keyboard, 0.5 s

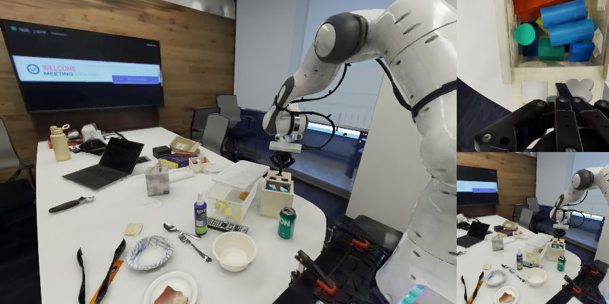R 272 431 919, 1 100 0, -95 0 30, 0. Camera 609, 1 34 94, 100 -3 0

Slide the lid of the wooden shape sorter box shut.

> d3 f23 w11
